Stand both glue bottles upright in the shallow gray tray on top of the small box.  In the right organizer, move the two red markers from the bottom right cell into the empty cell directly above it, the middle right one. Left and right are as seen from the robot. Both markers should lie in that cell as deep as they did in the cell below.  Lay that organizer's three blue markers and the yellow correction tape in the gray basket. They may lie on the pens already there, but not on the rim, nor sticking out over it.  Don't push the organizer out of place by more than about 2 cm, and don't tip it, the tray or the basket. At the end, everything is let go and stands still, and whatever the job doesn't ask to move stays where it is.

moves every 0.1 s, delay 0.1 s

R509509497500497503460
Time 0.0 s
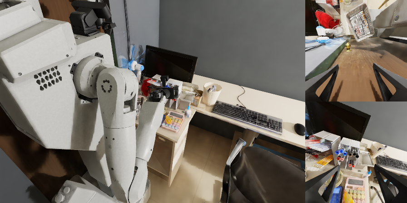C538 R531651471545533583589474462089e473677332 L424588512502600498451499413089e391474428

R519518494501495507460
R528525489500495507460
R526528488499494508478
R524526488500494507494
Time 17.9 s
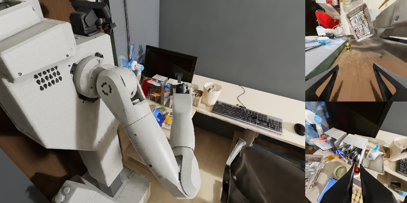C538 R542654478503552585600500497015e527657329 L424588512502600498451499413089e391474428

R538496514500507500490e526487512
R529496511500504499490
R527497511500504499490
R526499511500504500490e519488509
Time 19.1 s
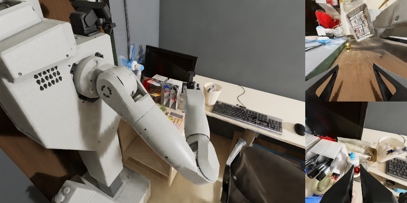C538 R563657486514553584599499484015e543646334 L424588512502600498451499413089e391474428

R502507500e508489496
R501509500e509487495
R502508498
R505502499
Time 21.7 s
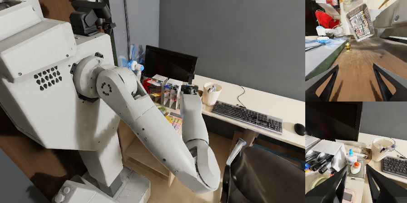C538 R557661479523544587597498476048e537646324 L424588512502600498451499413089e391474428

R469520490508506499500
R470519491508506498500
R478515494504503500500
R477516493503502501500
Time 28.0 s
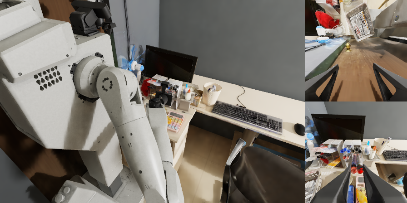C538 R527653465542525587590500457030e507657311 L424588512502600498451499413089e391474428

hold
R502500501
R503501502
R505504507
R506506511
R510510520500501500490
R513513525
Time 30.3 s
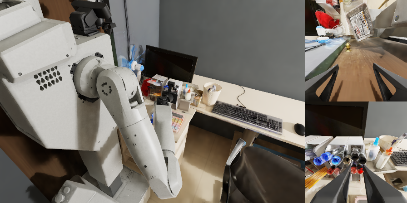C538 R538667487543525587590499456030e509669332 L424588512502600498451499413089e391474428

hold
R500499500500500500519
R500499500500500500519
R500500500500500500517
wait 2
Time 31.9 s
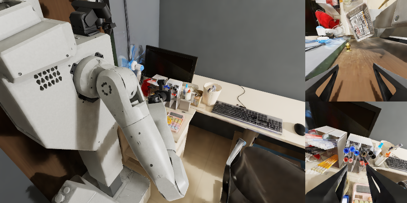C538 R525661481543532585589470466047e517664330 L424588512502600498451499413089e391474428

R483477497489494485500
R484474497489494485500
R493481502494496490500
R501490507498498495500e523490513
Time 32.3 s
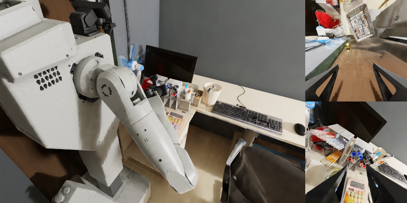C538 R518652480542536583584451479047e526661334 L424588512502600498451499413089e391474428

R503499508498499497500e520490511
R503502508497498497500
R505498507498499497500
R504499505498499498500
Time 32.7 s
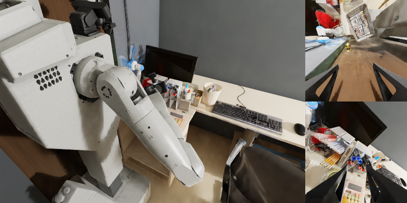C538 R519651483542536583583448481047e532658339 L424588512502600498451499413089e391474428

R502500503e511494505
Re509494503
hold
hold
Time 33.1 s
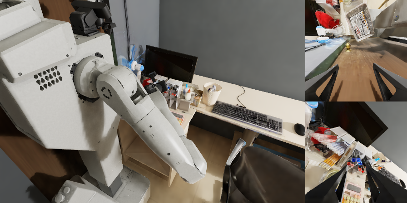C538 R519652484541537583583447483047e535657341 L424588512502600498451499413089e391474428

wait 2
R502506507498500501500
R505509513496500501500
R506507516496501501500
R502503512e511496516
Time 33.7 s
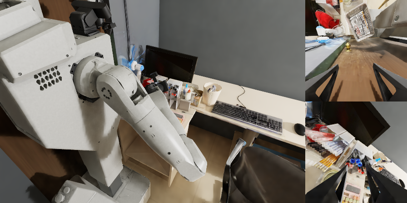C538 R522654487542541581583446484047e536657344 L424588512502600498451499413089e391474428

R501502509e515491511
R505501508
R510499508
R505501507
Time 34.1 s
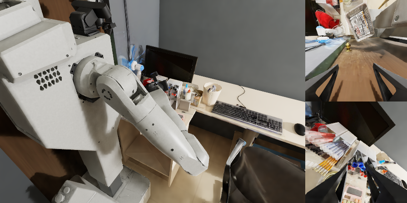C538 R523656490542542581583447485047e539656348 L424588512502600498451499413089e391474428

R503502507e511492507
R502502507e513491508
R504500506
R506496504
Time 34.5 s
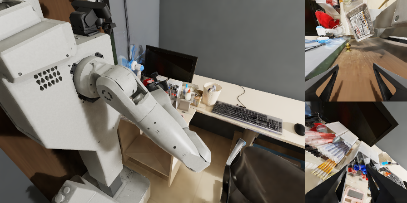C538 R523657493541542581584447485047e541655350 L424588512502600498451499413089e391474428

R501499501
hold
hold
R499499502500499501460
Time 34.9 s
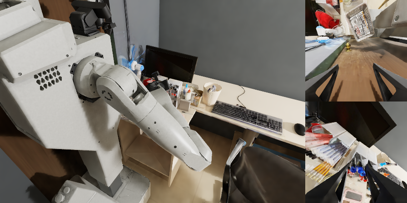C538 R523657493541542581583447485047e542654351 L424588512502600498451499413089e391474428

R499498503500499501460
R500498502500500500467
R500499501500500500470
R495493489501500499471e505493493
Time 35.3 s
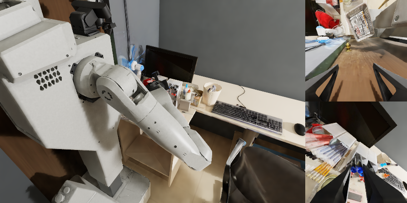C538 R523657493541542581584447485030e542654350 L424588512502600498451499413089e391474428

R490486478502500499471e505490484
R487482470502500498490
R484485467502500499490
R486488472
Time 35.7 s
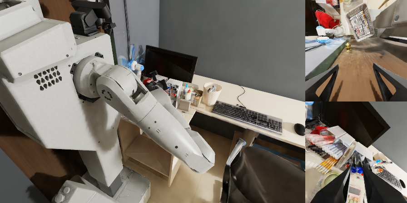C538 R519651484542539582583446483029e543651344 L424588512502600498451499413089e391474428

R487488472502499500490
R486486470502498500490
R488486471
R486489470501493504490e510466464
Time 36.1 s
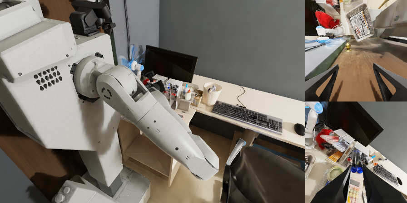C538 R514645474541536584583446483029e545644335 L424588512502600498451499413089e391474428

R486489468502488509490e522438456
R491494474501490506490e521444464
R486496471500487508490e530422466
R481496470499484511490e541391477
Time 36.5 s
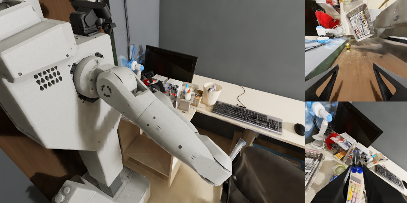C538 R512641466529536589588454490029e550629325 L424588512502600498451499413089e391474428

R474499470498481513490e554358501
R466500469497477515490e566310542
R455503474497475517490e555343539
R443508476496472520490e541383530
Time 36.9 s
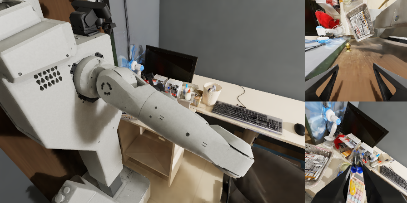C538 R509640462518537591592460498029e558610322 L424588512502600498451499413089e391474428

R439512479495472520490e530413524
R432519486494473519490e473532473
R437520495495479515490e455579471
R444522503497485514490e443608473
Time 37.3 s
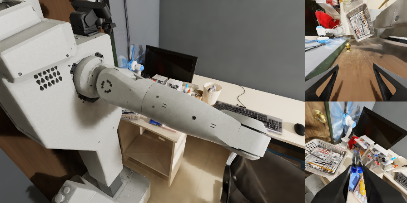C538 R497643459495541591594471518029e560601322 L424588512502600498451499413089e391474428

R451523502496488512490e450593480
R452521510498489510490e450594492
R451522516498490509490e450594504
R449523520498490509490e452591514
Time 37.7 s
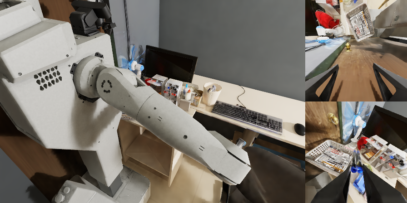C538 R485650459482544588594481529029e550621318 L424588512502600498451499413089e391474428

R458517518499492507490e462572515
R458517521499492507490e464567521
R458517522499493506490e467560525
R460518522499494505490e470552527
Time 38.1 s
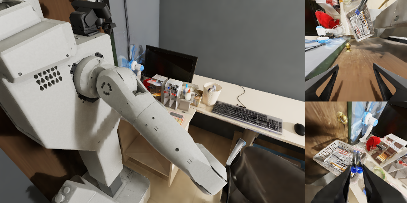C538 R472658463471546584592489538029e540640322 L424588512502600498451499413089e391474428

R475510516500496503490e481533519
R480507515501497503490
R480511514500496502490
R469515514498494504490
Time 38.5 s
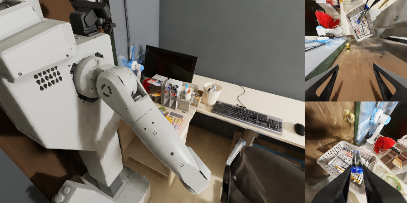C538 R461664468463545581589494544029e532653329 L424588512502600498451499413089e391474428

R482508512499498502490
R485509512500498502490
R481518512499497502490
R480520511499497502490
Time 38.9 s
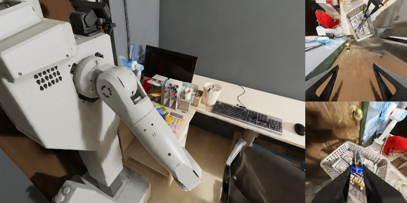C538 R453670472458547578587498549029e528660334 L424588512502600498451499413089e391474428

R485518510500498502490
R491516508
R495515507
R496512505
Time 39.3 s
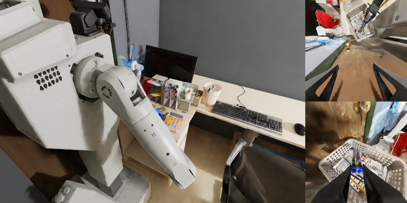C538 R449678474456546577587499550029e524663337 L424588512502600498451499413089e391474428

R496509504
R498508503
R499507503
R498506502
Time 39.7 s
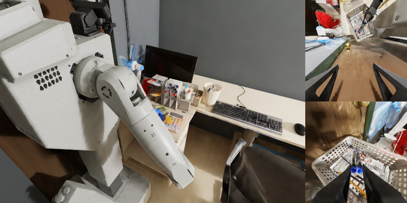C538 R448682475456546577587499550029e523664338 L424588512502600498451499413089e391474428

R498506502
R498506502
R498505503
R498503502
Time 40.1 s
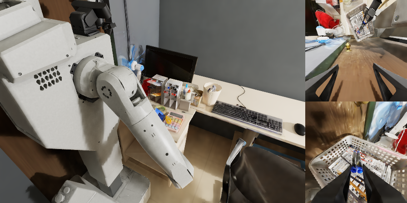C538 R447684476456546577587499550029e523665338 L424588512502600498451499413089e391474428

R499502501
hold
hold
R500501500499499500514
R500501500499499500514
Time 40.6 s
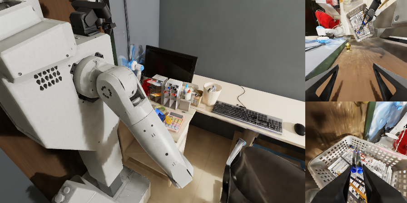C538 R447685476455545577586500550029e522665338 L424588512502600498451499413089e391474428

R500501500499500500513
hold
hold
hold
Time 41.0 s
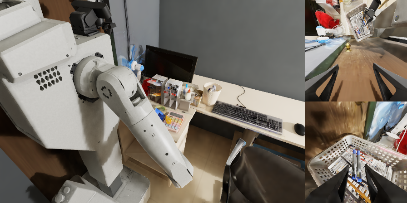C538 R447685476455546577586500551041e523665339 L424588512502600498451499413089e391474428

hold
R505486495501500499500
R510474490502501498500
R521473493505503492500
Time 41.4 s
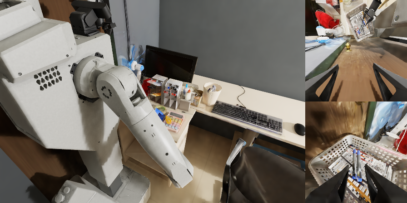C538 R448680475456546577586498550041e524664338 L424588512502600498451499413089e391474428

R529484498508505486500
R532492502508506482500
R532493502507506482500
R531491502506505482500
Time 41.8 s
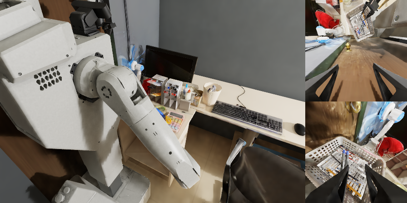C538 R461676476473545585587474541041e530659336 L424588512502600498451499413089e391474428

R531489503506505482500
R533488504505506482500
R533489504504506482500
R533488503503506481500
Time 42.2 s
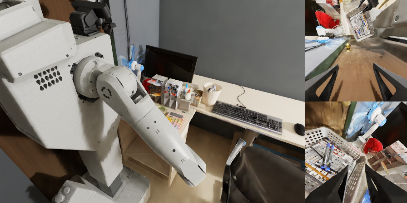C538 R473671477492544590581450532041e535655336 L424588512502600498451499413089e391474428

R534487503502506480500
R534485503501506481500
R534484503501506481500e511492506
R535484503500507481500e512492507
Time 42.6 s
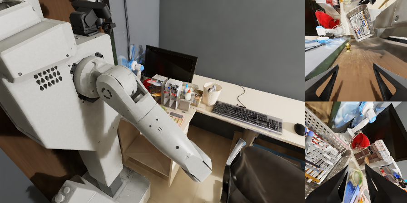C538 R487666478512542590566429524041e538653338 L424588512502600498451499413089e391474428

R534486502498507482500
R536483503497506481500
R539483500497508480500e432543478
R538491494491510480500e430543483
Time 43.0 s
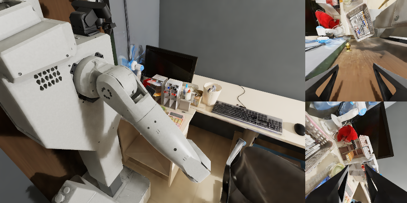C538 R498659481525538589551417521041e534656337 L424588512502600498451499413089e391474428

R548487494490512477500e444535493
R543487495493511481500e455527496
R544485496493511482500e475517504
R537487497493509485500e490510509
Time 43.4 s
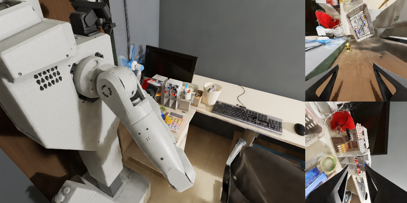C538 R510656480542538582535409524041e523664336 L424588512502600498451499413089e391474428

R527490499494506489500
R515492501497503493500
R513493506500502495500e487509506
R511499507499501497500e474516504
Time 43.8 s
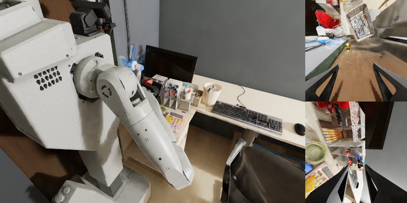C538 R518652480551536578525407527041e521666339 L424588512502600498451499413089e391474428

R507506506
R503506504498500500500
R506502504e477512503
R507500505499501497500e469515504
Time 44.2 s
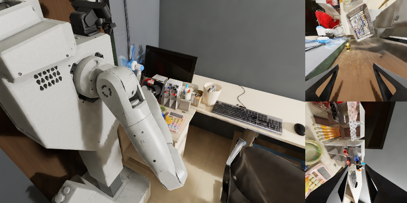C538 R521653482551538577524408530041e513671341 L424588512502600498451499413089e391474428

R506500505e466517506
R500507504
R501505501
R503501500e492503500
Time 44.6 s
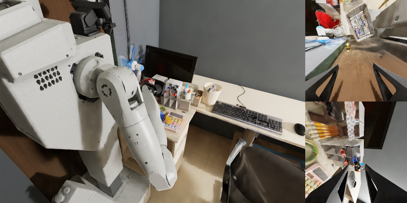C538 R522654483553537576524407529041e506675342 L424588512502600498451499413089e391474428

Re492503500
hold
hold
hold
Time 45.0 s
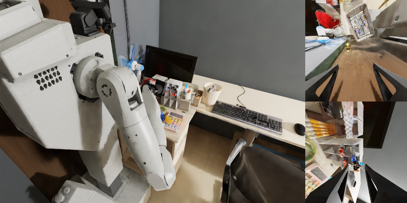C538 R523653483553537576523407529041e504675343 L424588512502600498451499413089e391474428

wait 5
R506505505498500501492
R510509510496500502492
R511509512496500502495e483510517
R509500510e477512515
R504501509
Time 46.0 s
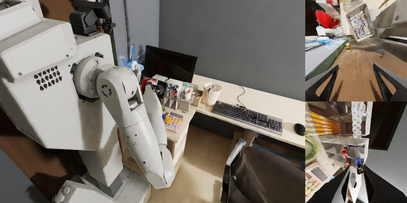C538 R528656487554541574524409533033e503677346 L424588512502600498451499413089e391474428

R500505508
R504504507
R505503506e488505508
R505500507e486506509
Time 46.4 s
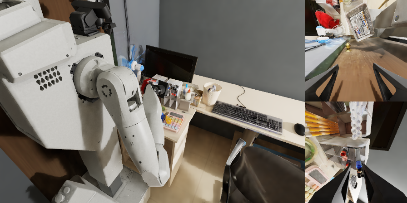C538 R528659489552543574525410535033e498679348 L424588512502600498451499413089e391474428

R503501507
R502501506
R502500503
R501497502
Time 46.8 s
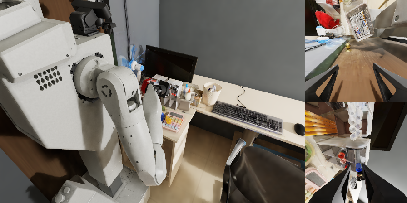C538 R529660490552543574526410534033e495680350 L424588512502600498451499413089e391474428

R501497502
R501497502
R501497502
R500498501
hold
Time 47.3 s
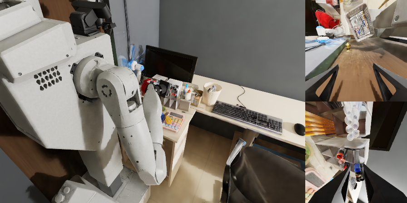C538 R529660491553542574525409534033e496680351 L424588512502600498451499413089e391474428

hold
R500499502500500501467
R499500503500500500467
R500499502500500500482
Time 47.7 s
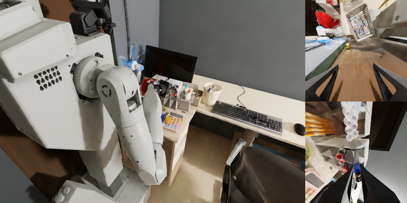C538 R529659491552542574526409534015e496680351 L424588512502600498451499413089e391474428

R500501501500500500486
R494494489501500499486
R489488478502501499486
R484484469502501499490e485496472
